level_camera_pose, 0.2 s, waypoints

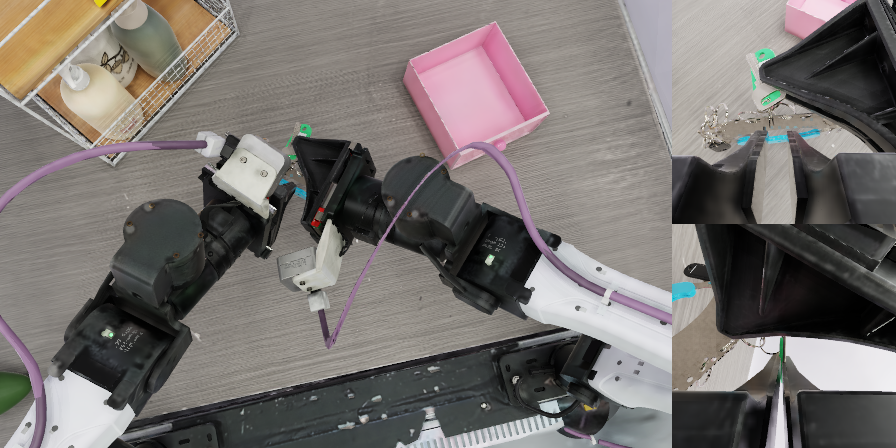R -42 536 183, -86 34 38, -27 -94 22, 4. L -66 554 150, 53 39 76, 82 -1 -57, 14. Camera 764, 0 98 18, 100 0 0
R490634296414534538473406522004 L483638287553539576582499443014

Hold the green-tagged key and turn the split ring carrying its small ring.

R490634296414533538474406522000 L483638288552539576583499444015
